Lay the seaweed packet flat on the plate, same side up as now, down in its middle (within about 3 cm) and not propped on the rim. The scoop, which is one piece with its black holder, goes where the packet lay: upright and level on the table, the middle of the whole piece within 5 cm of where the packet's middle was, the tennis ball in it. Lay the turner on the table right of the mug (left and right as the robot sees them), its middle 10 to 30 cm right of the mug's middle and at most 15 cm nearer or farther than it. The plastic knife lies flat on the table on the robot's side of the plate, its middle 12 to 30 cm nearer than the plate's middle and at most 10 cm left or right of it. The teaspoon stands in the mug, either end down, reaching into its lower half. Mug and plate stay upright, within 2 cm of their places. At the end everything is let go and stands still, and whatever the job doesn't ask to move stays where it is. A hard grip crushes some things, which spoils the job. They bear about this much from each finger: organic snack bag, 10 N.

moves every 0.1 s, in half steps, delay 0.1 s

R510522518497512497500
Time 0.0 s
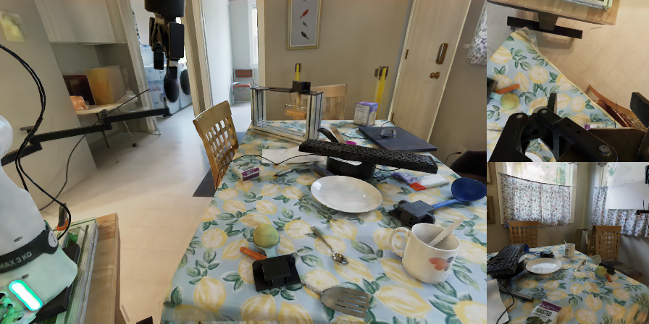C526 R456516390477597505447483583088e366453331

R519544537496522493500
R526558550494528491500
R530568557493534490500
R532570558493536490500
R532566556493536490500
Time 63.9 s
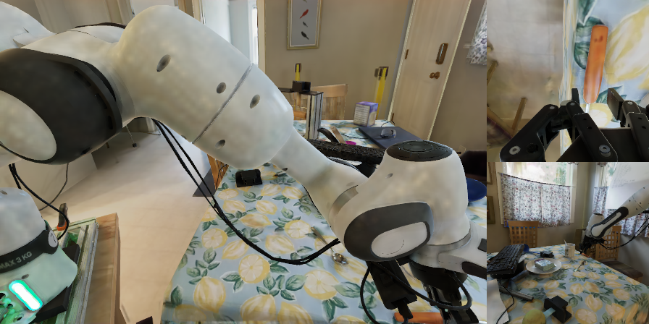C526 R586615317535593496511500599040e456507321

R505360537503476483500
R514362554502472482500
R522394568502470482500
R529426578500470483500
R536450580502470482500
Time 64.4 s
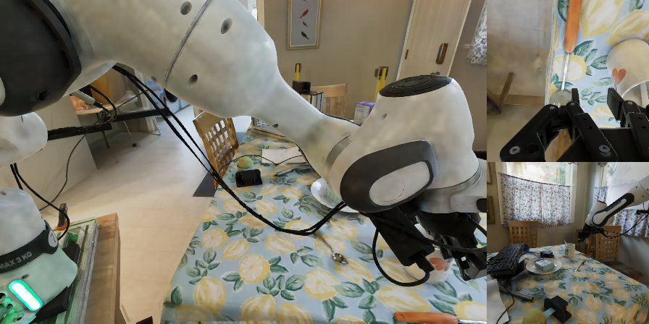C526 R591591326547588503497498600040e452496321

R528474554502478487500
R535482553502480487500
R542482554500480486500
R549482561502480484500
R549486556500482486500
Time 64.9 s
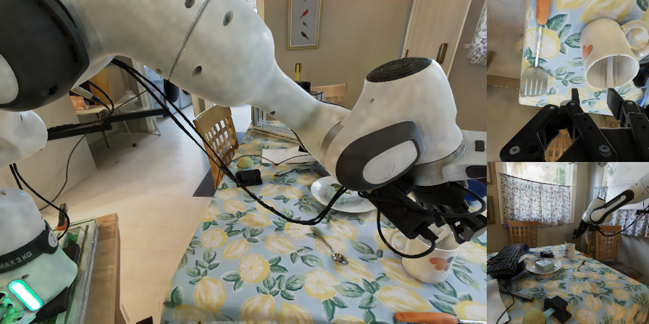C526 R595585338553584509485499599040e452495322

R553494549502484487500
R553498540500488489500
R553502535502490490500
R551504529500490492500
R548504523500492492500
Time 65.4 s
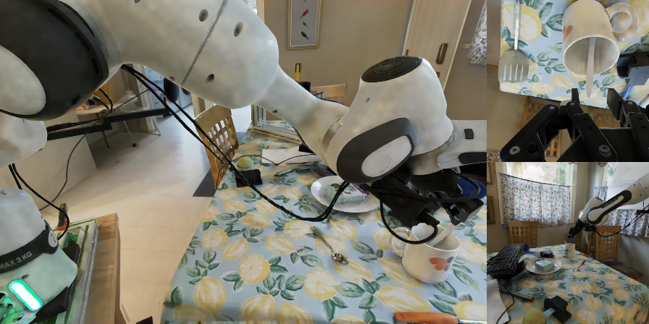C526 R599583346556582513478499598040e454497324

R544504519500492492500
R541504516500494492500
R541504516501494493500
R539504517500494494500
R537502515500494494500
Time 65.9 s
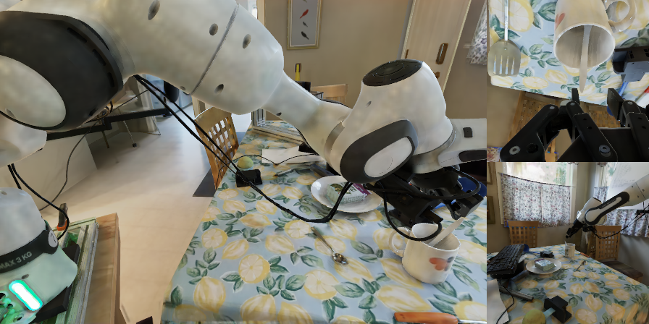C526 R602583349558580515476499597040e455500325

R532504507499496496500
R528504503
R525506500
R525506500
R524506499
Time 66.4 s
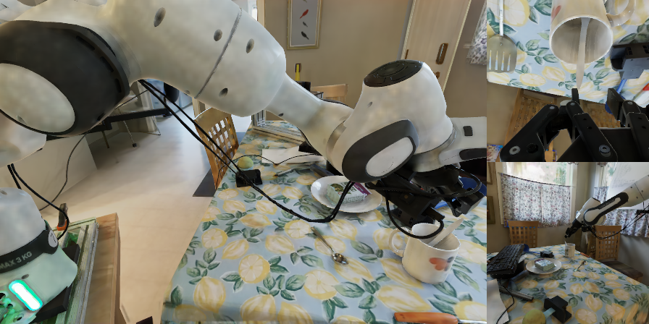C526 R603583351558580516475499597040e456502326

R524502499
R521496496
R516488493
R510486493
R503488494
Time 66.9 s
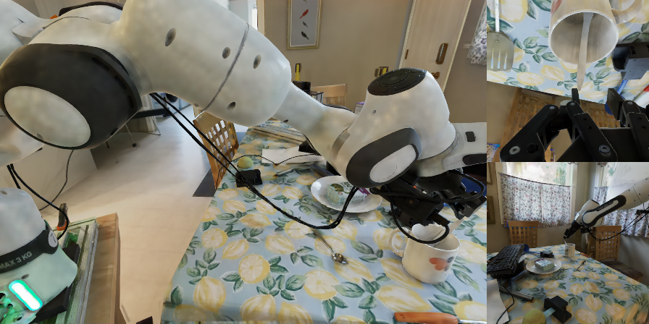C526 R606585351559579516474500597040e457505326

R499492499
R494498500
R493502501
R494502500
R494502500
R494500500
R494500500
R494500500
R494500500
R494500500
R494500500
